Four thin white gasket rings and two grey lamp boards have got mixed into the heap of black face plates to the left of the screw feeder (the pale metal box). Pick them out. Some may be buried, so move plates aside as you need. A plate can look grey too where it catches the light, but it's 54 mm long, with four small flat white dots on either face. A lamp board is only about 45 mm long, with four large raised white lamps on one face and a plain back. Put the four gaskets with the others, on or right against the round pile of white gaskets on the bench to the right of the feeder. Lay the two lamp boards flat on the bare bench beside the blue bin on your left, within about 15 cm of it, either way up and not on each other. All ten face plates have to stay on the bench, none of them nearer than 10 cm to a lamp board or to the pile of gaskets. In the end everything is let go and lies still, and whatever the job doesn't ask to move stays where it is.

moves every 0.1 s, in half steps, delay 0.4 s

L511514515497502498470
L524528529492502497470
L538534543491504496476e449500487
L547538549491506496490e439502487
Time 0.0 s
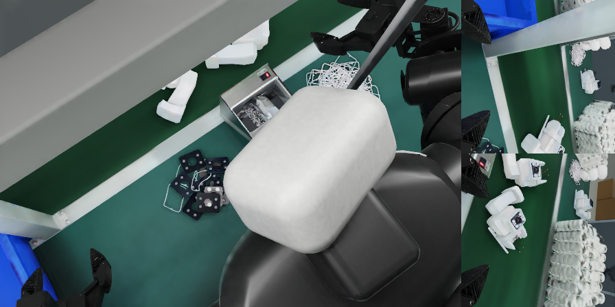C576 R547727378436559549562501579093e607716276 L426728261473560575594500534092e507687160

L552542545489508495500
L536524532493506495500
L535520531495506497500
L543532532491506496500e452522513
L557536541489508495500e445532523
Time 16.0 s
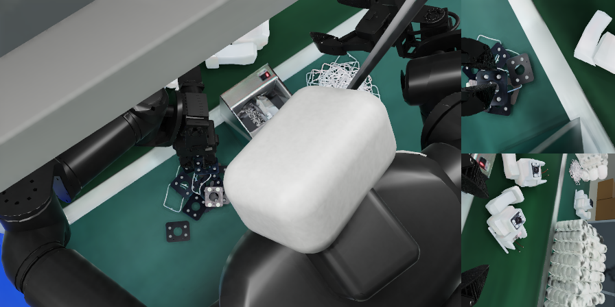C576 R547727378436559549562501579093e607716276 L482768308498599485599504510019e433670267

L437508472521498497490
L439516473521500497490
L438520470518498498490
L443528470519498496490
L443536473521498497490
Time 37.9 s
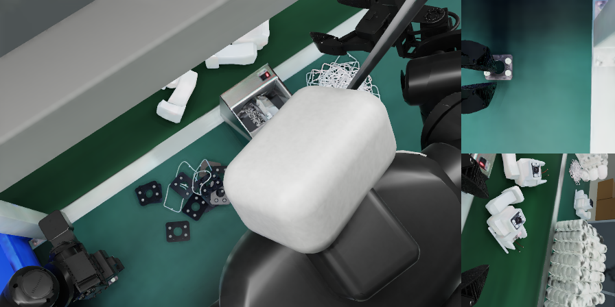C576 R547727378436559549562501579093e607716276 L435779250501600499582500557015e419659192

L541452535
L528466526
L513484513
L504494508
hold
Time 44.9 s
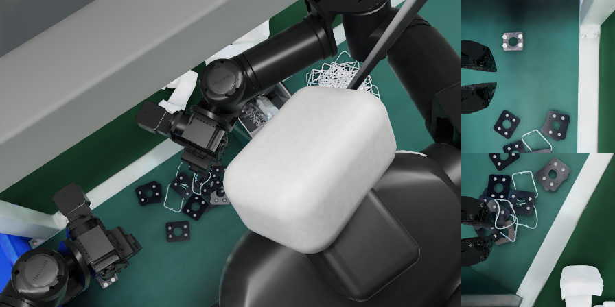C576 R489767307500600499545501589012e559683347 L448760260501600500582500557015e418657193

R498512496e489488502
R498512496e486486503
R499504502
hold
hold
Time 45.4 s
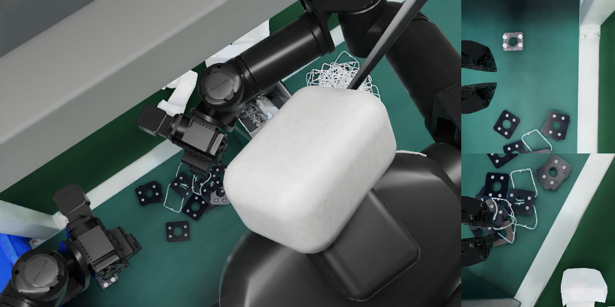C576 R489770307500600499545501589012e557680348 L448760260501600500582500557015e418657193

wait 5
R501514496500512500500
R503526492500522500500
R508532491501514498500
R507530497
R503520499
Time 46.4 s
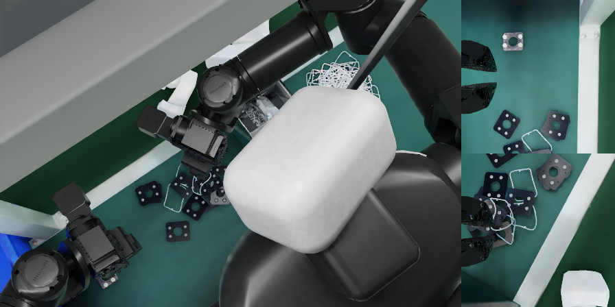C576 R488771307499600500546500589012e556679348 L448760260501600500582500557015e418657193

R501512498
R501506498
Re498492503
R501502498500500500489e498492503
R500498500500498500489
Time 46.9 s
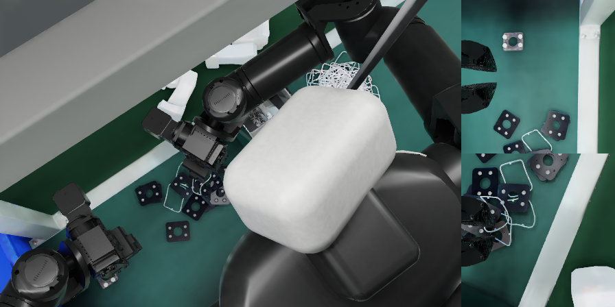C576 R489777306500600501554500584012e556682347 L448760260501600500582500557015e418657193

R501498498498500499494
hold
hold
hold
R500486500
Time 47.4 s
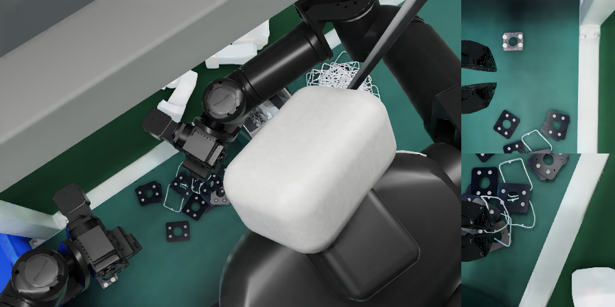C576 R489778306500600500553500584003e556682347 L448760260501600500582500557015e418657193

R500472500
R499458502
R499452504
R498458503
R498470503
R499486502e498478511
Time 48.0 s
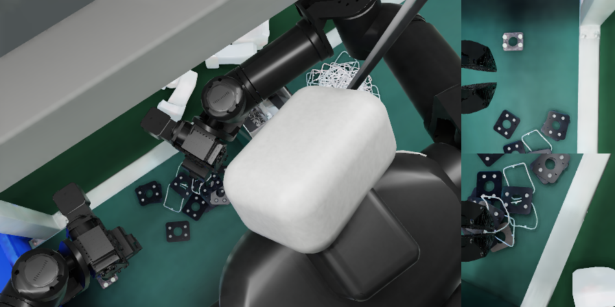C576 R489774306501600500553500585003e556680348 L448760260501600500582500557015e418657193

R499494502e497482508
hold
hold
hold
hold
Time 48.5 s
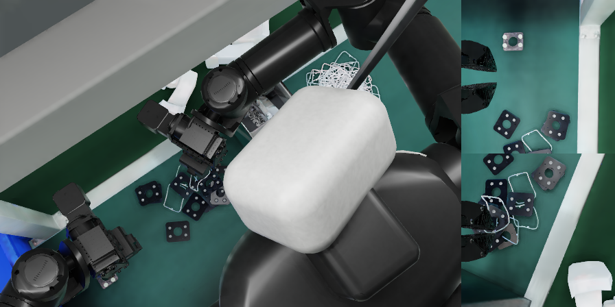C576 R489766306500600500554500584003e556676350 L448760260501600500582500557015e418657193

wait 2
R503478502499500502498
R505456506
R508426520499500504498
R513404523498500506498
R525398534498500506498e549424538
R537402542498500506498e560418536
R543428551501500506498
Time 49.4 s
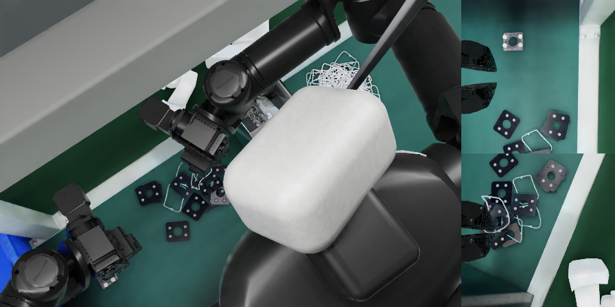C576 R490760306500600499553501585003e559672352 L448760260501600500582500557015e418657193

R546452546
R548462543498500503498
R528476529e546464507
R532488531499502504498e545468504
R551492539
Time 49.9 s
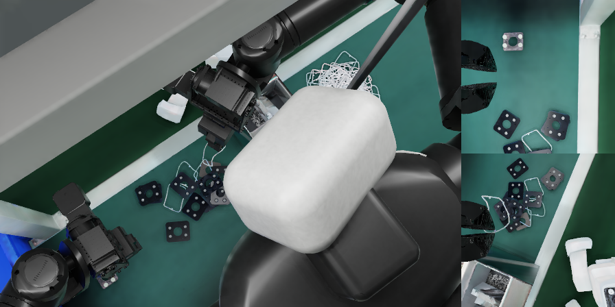C576 R499739315496600497553505585003e572658359 L448760260501600500582500557015e418657193

R558492550499502502498
R535494531
R536496532
R549498538499500504498
R557498548
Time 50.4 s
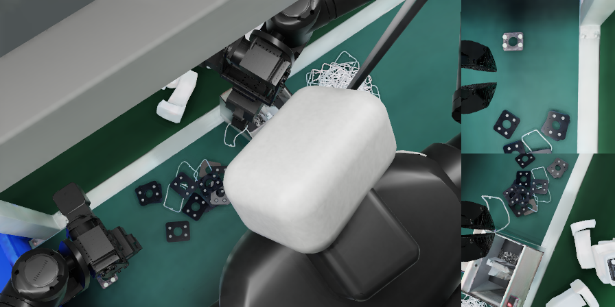C576 R510734324493600495553508585003e587651361 L448760260501600500582500557015e418657193

R536498532
R535498531
R551498539
R558498550
R536498532
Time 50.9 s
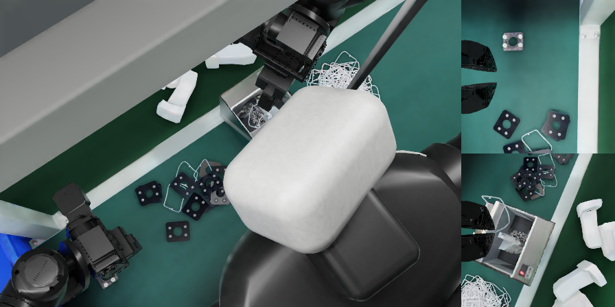C576 R522733333491599494553510584003e602650358 L448760260501600500582500557015e418657193

R536500532
R552502538
R562502547502502497498
R537500530
R537502530
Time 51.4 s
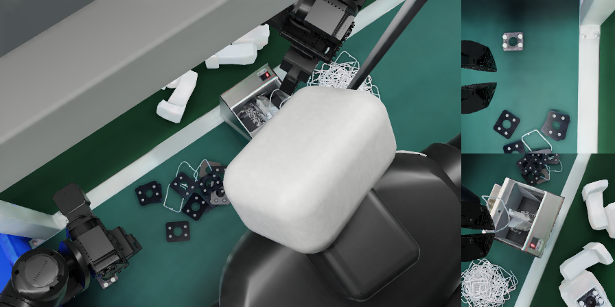C576 R533733340491599494552510585003e613648354 L448760260501600500582500557015e418657193

R553504536501502498498
R562504547
R538502529503502499498
R537508530504502498498
R550516534
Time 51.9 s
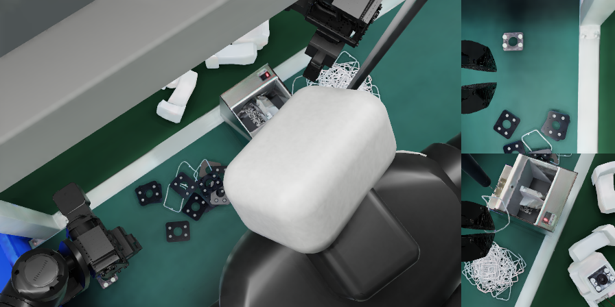C576 R545734348493600494552509585003e621648350 L448760260501600500582500557015e418657193

R561522542502502497498
R541514525
R534522521
R542538527502500497498
R553546532
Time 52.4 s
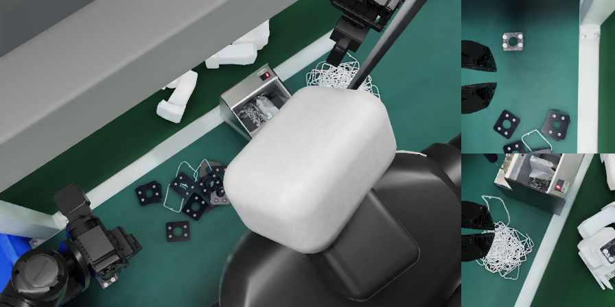C576 R557737357494600496553506585003e627647346 L448760260501600500582500557015e418657193

R535528517
R530534513501502496498
R530552516
R538566516501500496498
R526542508
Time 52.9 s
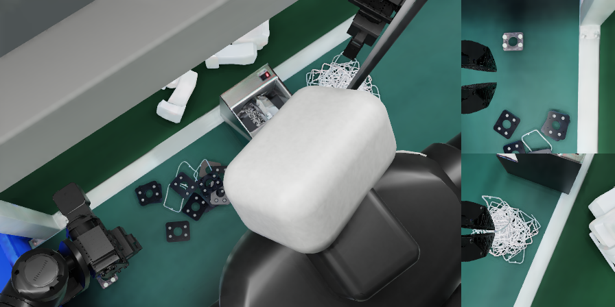C576 R566744363496600498553504585003e631648343 L448760260501600500582500557015e418657193

R523542506
R524556514501500498498
R532562510501502496498
R522558503
R516556501
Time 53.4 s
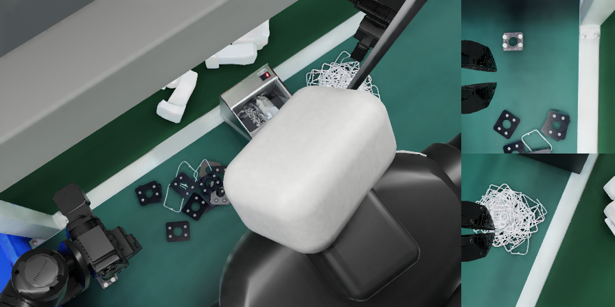C576 R574756368498600499553502585003e631650343 L448760260501600500582500557015e418657193

R511540498e494522501
R507526497e498518499
R503512499501500498514
R503504499501500498509
R502500501500500500506
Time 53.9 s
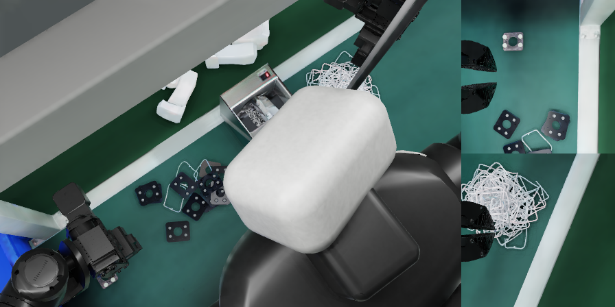C576 R578769370499600500553501584003e630653343 L448760260501600500582500557015e418657193

hold
hold
hold
R502482501
R502464501
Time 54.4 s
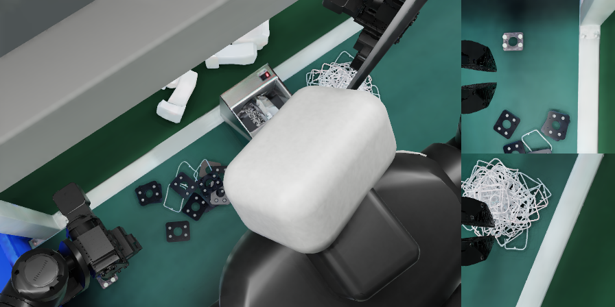C576 R578772370500600500553500585011e630655343 L448760260501600500582500557015e418657193

R498444503
R497432505
R495442507
R495458507
R501480503
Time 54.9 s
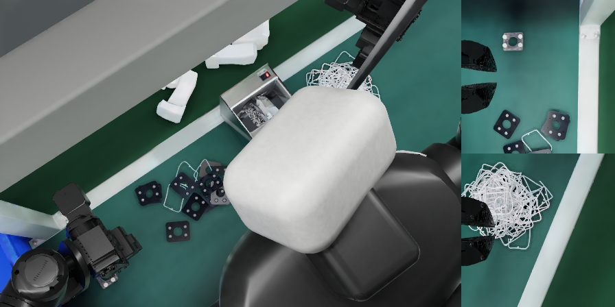C576 R579767369500600499553500585011e631654343 L448760260501600500582500557015e418657193

R501494503
hold
hold
hold
L514504515500502500540
